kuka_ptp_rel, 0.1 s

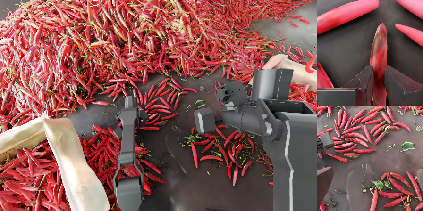R joints -32 80 109 -79 -17 -16, 287 -262 365, 67 -8 -74, -16 -99 -4, 86. L joints -21 146 130 -58 -10 -34, 530 -31 19, 31 6 -95, 25 -97 2, 10. Camera 149 1 753, 50 -26 -83, -46 -89 0

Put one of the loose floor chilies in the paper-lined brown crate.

L: PTP_REL {A1 0.04, A2 -2.21, A3 -0.70, A4 -0.10, A5 -0.12, A6 -0.20}
L: GRIP(8.3)
